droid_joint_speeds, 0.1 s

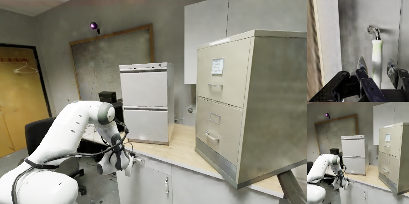R joints 17 47 6 -119 -151 123 79, 645 187 -77, 93 -4 -37, -37 2 -93, 40. Camera -86 -496 639, 81 54 -24, 54 -84 -5

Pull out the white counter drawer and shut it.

[0.05, 0.03, -0.05, 0.06, 0.01, 0.03, 0.01, 1.00]
